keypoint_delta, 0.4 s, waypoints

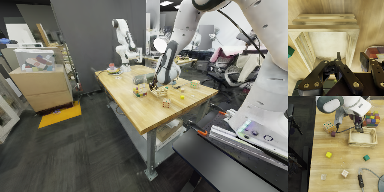R 81 404 839, -18 90 40, -90 0 -43, 48. Camera 461, -1 49 87, 100 3 0

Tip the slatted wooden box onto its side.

R498507503503501503495500499
